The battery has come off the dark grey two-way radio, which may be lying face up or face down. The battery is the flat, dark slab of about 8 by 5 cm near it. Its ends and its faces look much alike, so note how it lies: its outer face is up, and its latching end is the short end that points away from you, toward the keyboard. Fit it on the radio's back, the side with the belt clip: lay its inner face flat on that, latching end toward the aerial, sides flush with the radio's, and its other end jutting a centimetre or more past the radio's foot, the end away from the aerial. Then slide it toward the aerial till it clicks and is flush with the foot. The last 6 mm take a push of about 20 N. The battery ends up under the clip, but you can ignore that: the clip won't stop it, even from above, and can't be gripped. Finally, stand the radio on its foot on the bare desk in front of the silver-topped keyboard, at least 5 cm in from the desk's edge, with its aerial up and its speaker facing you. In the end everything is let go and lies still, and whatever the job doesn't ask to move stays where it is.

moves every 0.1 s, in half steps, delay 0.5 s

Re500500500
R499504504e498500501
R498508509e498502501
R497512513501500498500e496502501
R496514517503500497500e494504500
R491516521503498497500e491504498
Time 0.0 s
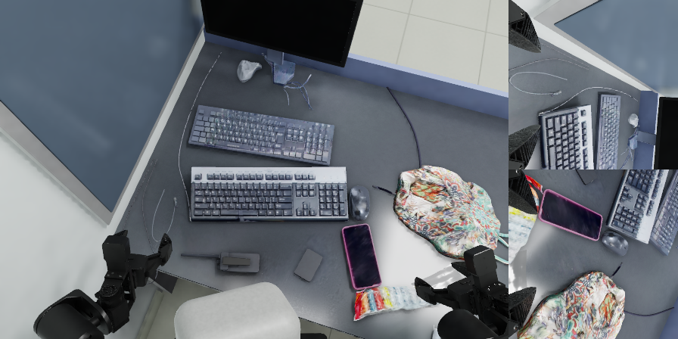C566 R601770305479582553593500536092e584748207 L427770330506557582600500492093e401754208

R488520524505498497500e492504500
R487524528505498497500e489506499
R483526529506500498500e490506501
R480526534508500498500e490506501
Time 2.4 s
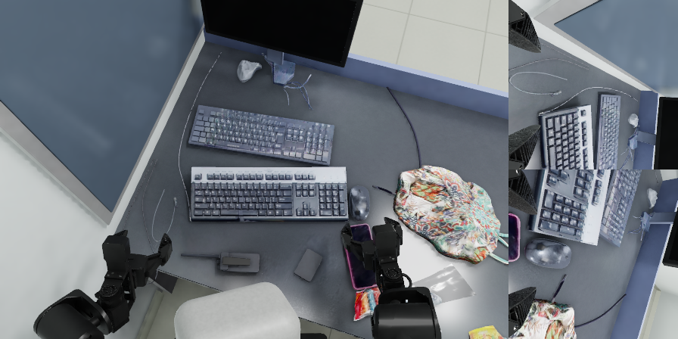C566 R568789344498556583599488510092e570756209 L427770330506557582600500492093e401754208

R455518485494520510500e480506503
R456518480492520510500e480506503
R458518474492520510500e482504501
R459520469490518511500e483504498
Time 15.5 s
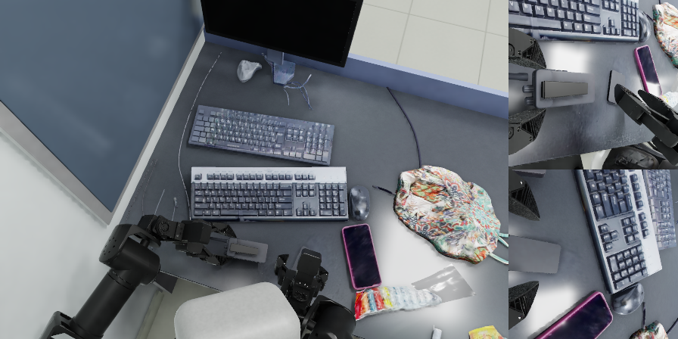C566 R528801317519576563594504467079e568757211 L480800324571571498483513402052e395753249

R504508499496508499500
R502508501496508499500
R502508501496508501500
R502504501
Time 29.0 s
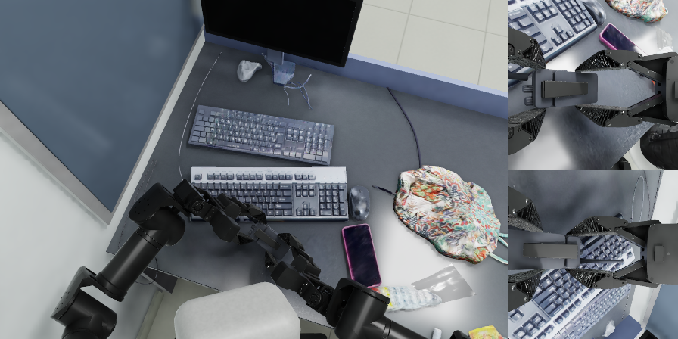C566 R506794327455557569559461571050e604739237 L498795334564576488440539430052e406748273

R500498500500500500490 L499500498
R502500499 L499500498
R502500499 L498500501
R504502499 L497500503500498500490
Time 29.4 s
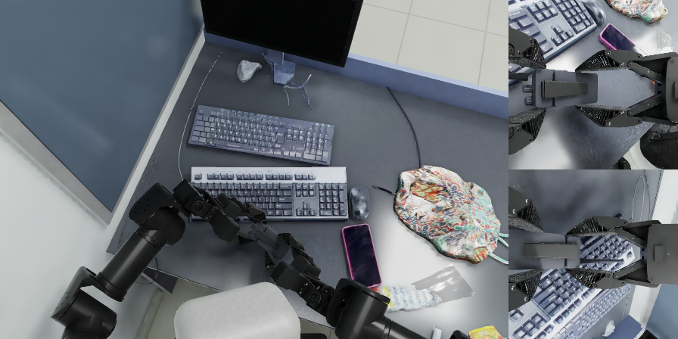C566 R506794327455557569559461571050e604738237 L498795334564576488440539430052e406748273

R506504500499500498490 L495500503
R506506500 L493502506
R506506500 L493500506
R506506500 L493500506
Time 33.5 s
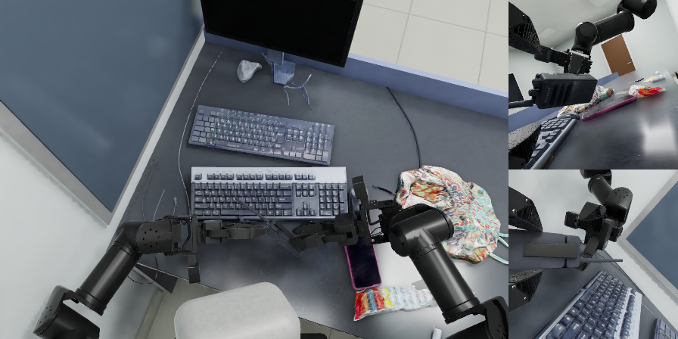C566 R518782328404528492517576563050e601734260 L504780332600503503496591542088e399748266

L517500495
R498496499 L515500496
R498496499 L515500496
R498496499 L515500496
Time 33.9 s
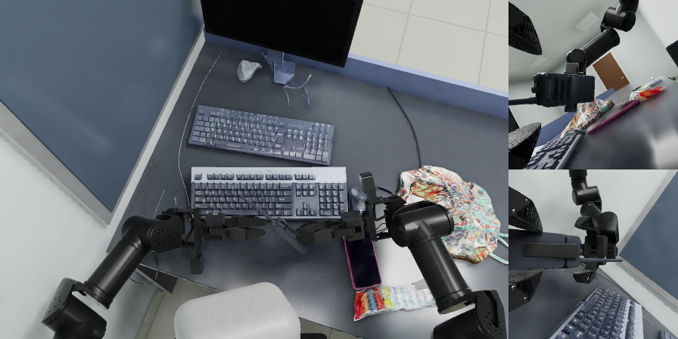C566 R520780328402516487506583555050e598735264 L506778333600496497505584553088e402748270

R498496499 L514498496
L510500497
L510500497500500500486
L512500497500500500486
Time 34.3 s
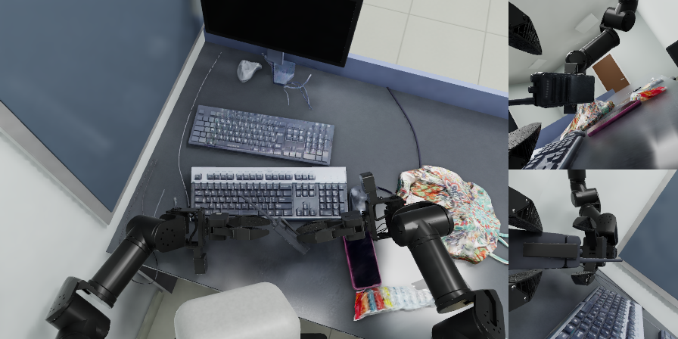C566 R520780328402515487505584555050e598736264 L508778333600496497506584554088e403748270

L511498495500500500489
L511498495500502500495
L511498495
L511500495
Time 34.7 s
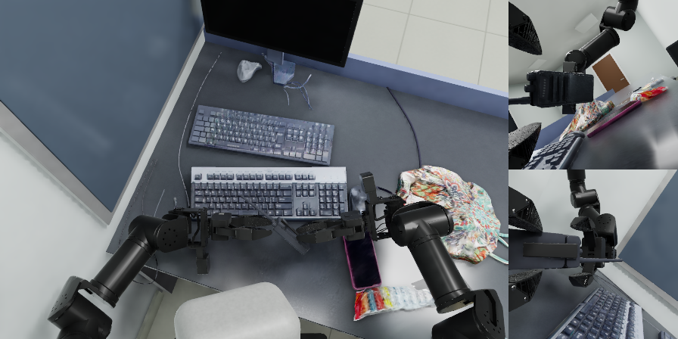C566 R520780328402515486505584555050e598736264 L510778333600496497505584554086e404749271

L511500495
L512502497
L510502497
L510502497
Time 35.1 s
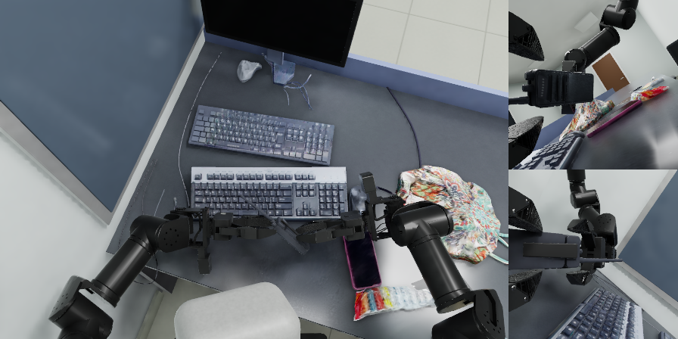C566 R520780328402515486505584555050e598736264 L511777333600496497505584554074e405749271

L507502496500500500488
L507500496500500500488
L507500496500500500460
L507500496499500498460
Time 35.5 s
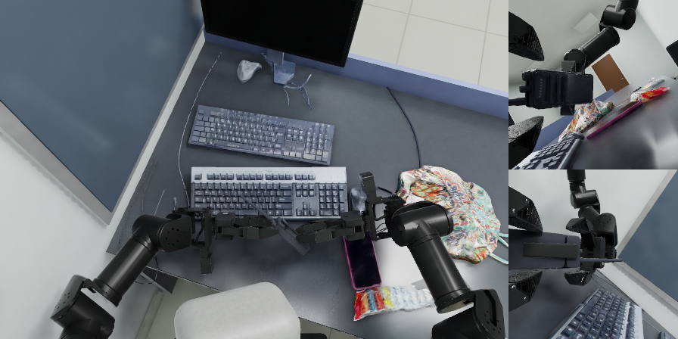C566 R520780328402515486505584555050e598736264 L513777333600496496506584554074e406749271

L505500495499500498460
L505500495499500498460
L505500495500500500460
L505500495500502500460
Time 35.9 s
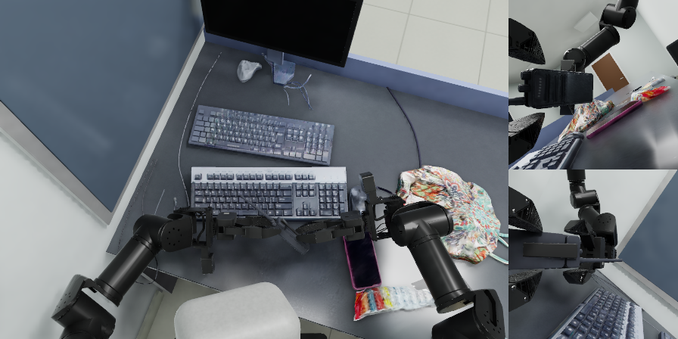C566 R520780328402514486505584555050e598736264 L513777333600496496505584554061e406749271

L505500495
L505500495
L505500497
L503500497
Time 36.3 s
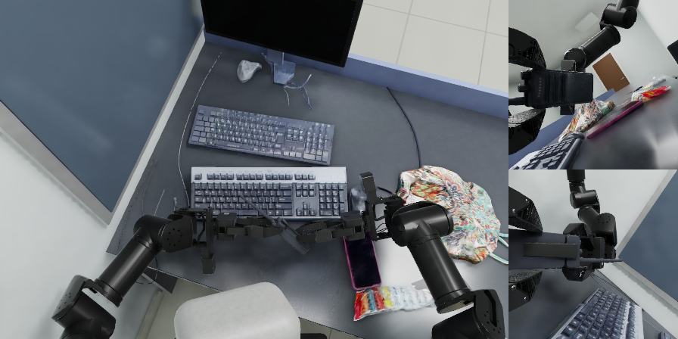C566 R520780328402515486505584555050e598736264 L513777333600496497505584554052e406749271

R500500500500500500537 L503500497
R502500501500500500537 L503500495
R511498503500500500533 L503498497501496504490
R522500505499502498516 L499496502503490510490
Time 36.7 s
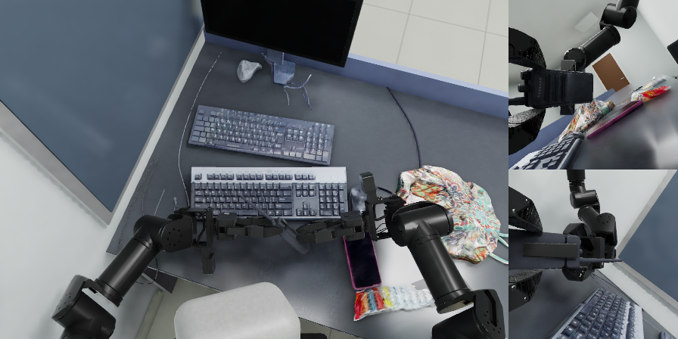C566 R520780328402515486505584554050e598736264 L513777333600496497505584554052e406749271

R524502506 L496494501503484518490
R520502505 L495496503503480526490
R516502504 L496492499505480526490
R516504504 L494492500505478528490
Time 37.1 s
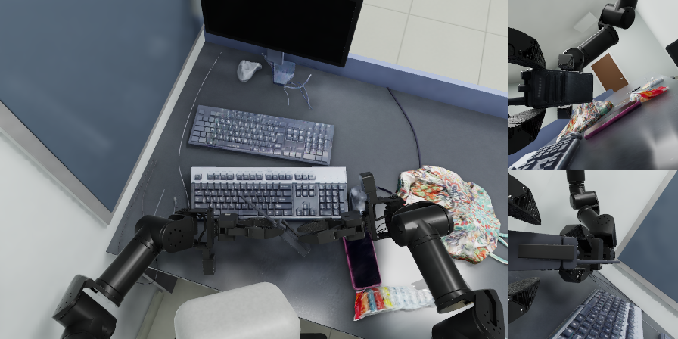C566 R520779328402514486504584554076e598735264 L514778332600497497504584554052e406749271

R514504505 L496494499505480528490
R512504505 L496492499507480527490
R511504503 L496496499507480527490
R511504503 L498496499505482528490
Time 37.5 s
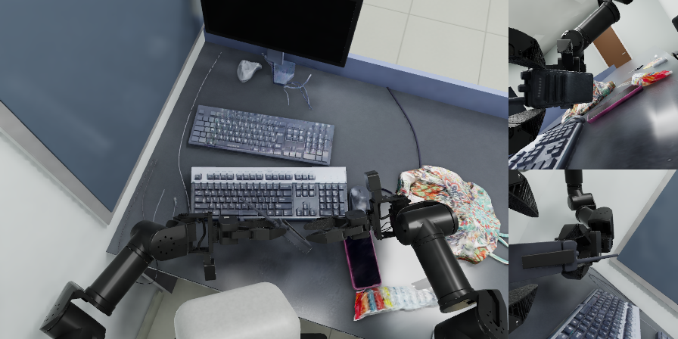C566 R523778328402513486504584554087e599734265 L514779333598515511481582554052e400750264

R511506501 L498496501506482530490
R511506501 L500494500508482529490
R511506501 L501496496507482527490
R511506501 L503500495505482528490
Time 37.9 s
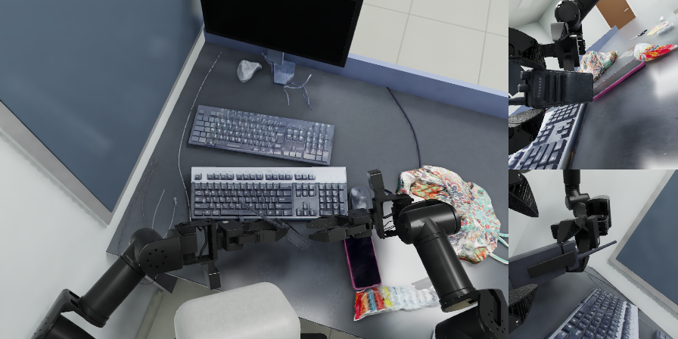C566 R525777329402513487504584554087e599734265 L514779333591534525458574552052e397751260

R511506501 L503500495506484530490
R509506502 L505500497506484530490
R509506504 L504500499508484529490
R509506502 L505502497508486529490
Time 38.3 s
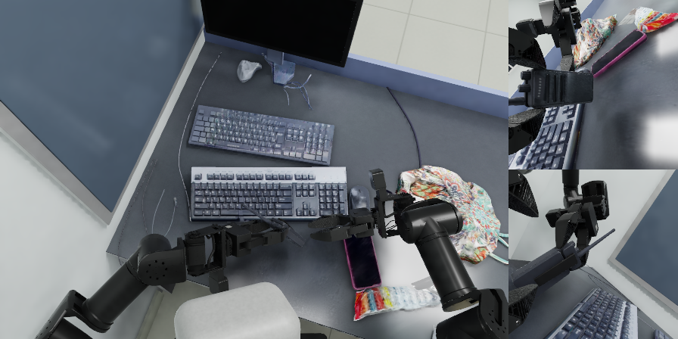C566 R526777329402513487504584554087e600733265 L512781334574554541433557547052e399752258

R509506502 L503504497506486530490
R509504502 L504504499506484530490
R509506502 L502508501505486528490
R508506500 L504508499504490522490
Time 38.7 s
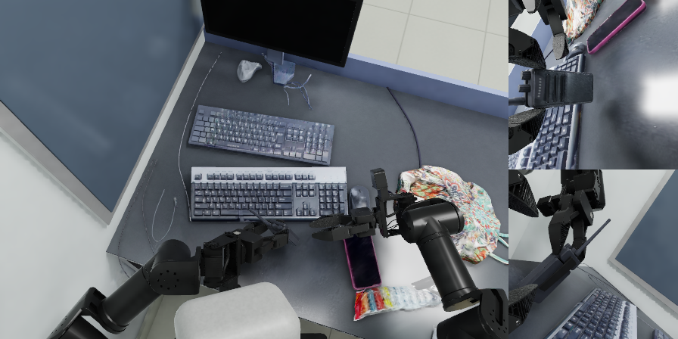C566 R527777330402513487504584554087e600733265 L511782334553567552416538538052e407755260

R506508500 L501508502505490519490
R506506500 L501506502503494512490e511492520
R504506501 L502506499502498506490e499490521
R504506501 L493506504502496508490
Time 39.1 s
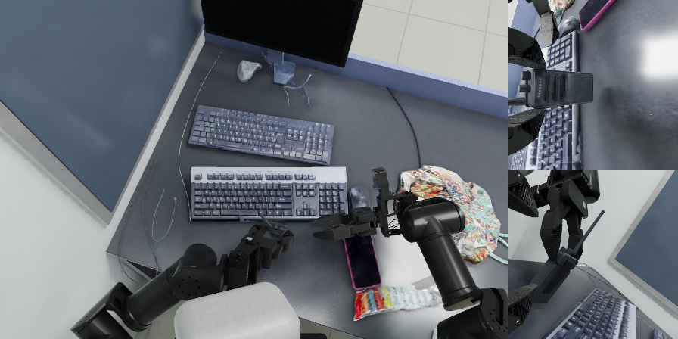C566 R527776330402513487504584554087e600733265 L510784334534574559407519530052e416757263

R504506501 L495510503502496508490
R502504501 L499506502502496506490
L497506503502496506490
L499504502502498506490e499490519
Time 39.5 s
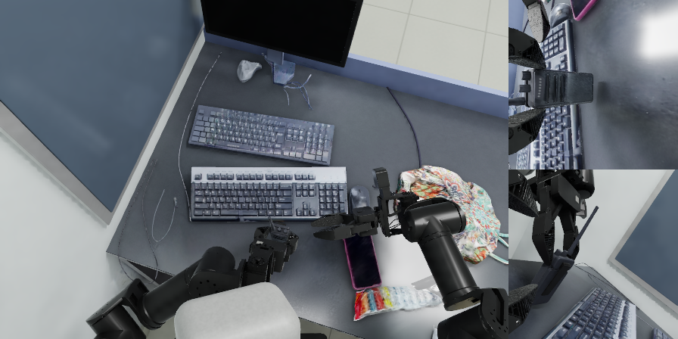C566 R528776330402514487504584554087e600733265 L511785333522575562404508525052e422757266

L499504502e493488520
L495504505
L493506504
L495506503
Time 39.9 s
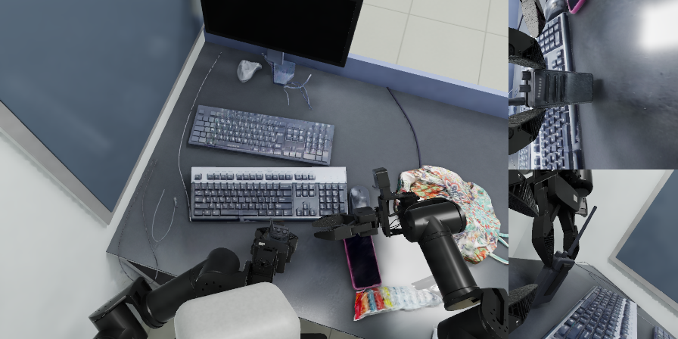C566 R528777330402514487505584554087e600733265 L511787333518576563403504523052e423756267

L495508503
L497508503e490492511
L497508503e489490513
L495506503
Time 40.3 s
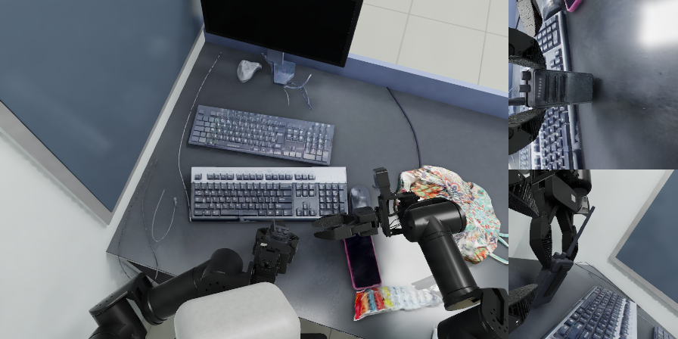C566 R528777330402515487505584554087e600733265 L511788333516576563403502523052e422755269

L495506503
L495504503
L495502503
L497500503
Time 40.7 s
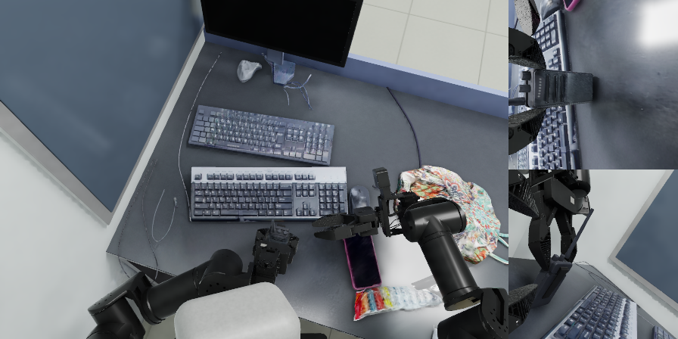C566 R528777330402515487505584554087e600733265 L511789333516576563403502522052e422755269

L497500503
L497500503
L497500503
hold
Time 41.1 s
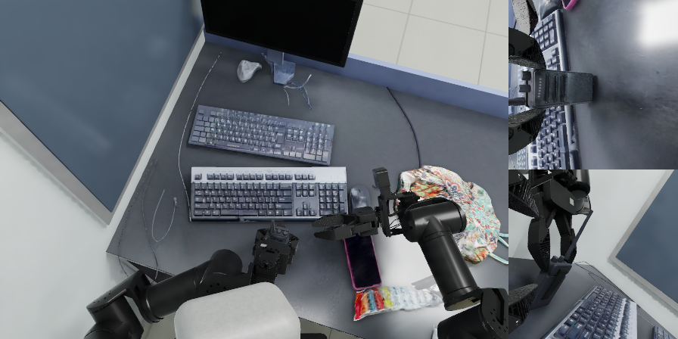C566 R528777330402515487505584554087e600733265 L511790333516576563403502523052e421754270

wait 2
L499502502
L499502502
L500502500500498500529
L501500498500500500529
L500496494500502500526
L500492492500504500511
L497468480500512500500e477482523
L494442470500518500500e467472531
L493434475502520501500
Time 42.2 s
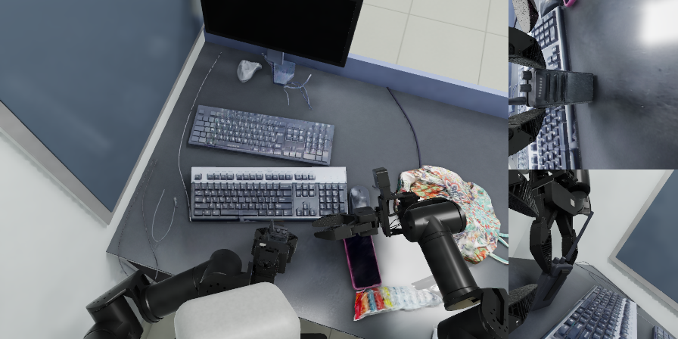C566 R528777330402515487505584554087e600733265 L510790334515576564402502522068e420754271

L493442475502520501500
L495466489502510499500
L498488499
hold
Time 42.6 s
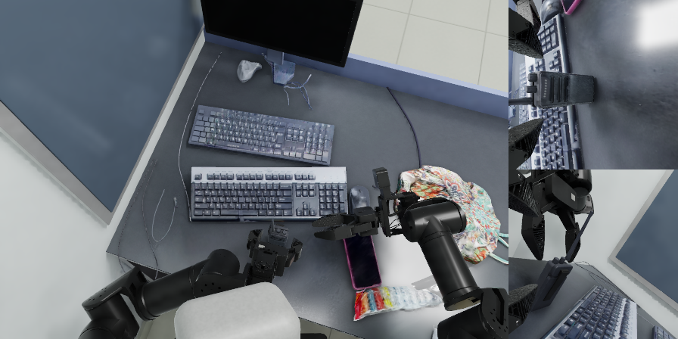C566 R528777330402515487505584554087e600733265 L510784330520576562404502529079e417752273

hold
hold
hold
hold
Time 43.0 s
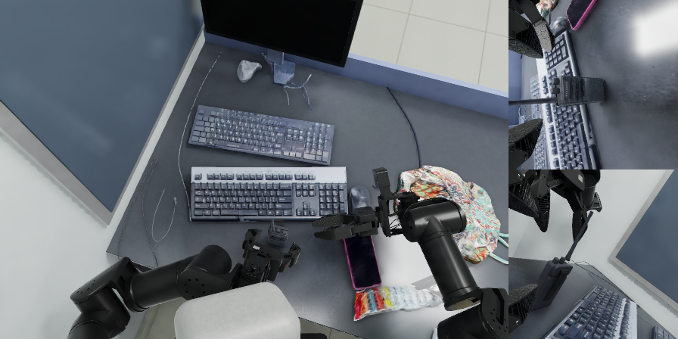C566 R528777330402515487505584554087e600733265 L509776327525575561407502537079e414748276

hold
hold
hold
hold
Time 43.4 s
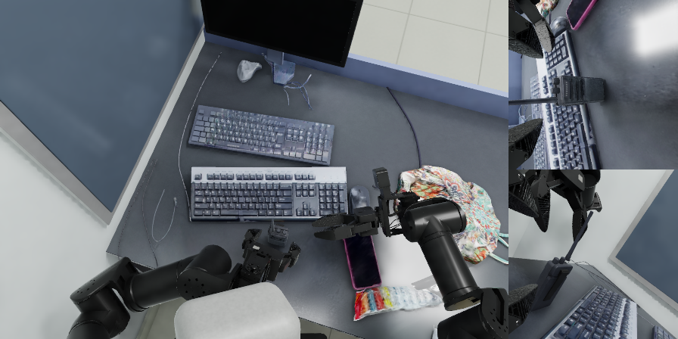C566 R528777330402515487505584554087e600733265 L509776327525575561407502537079e414748276

hold
hold
hold
hold
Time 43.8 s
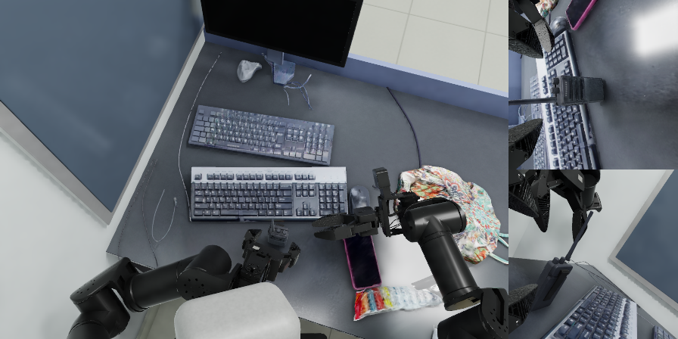C566 R528777330402515487505584554087e600733265 L509776327525575561407502537079e414749276

done
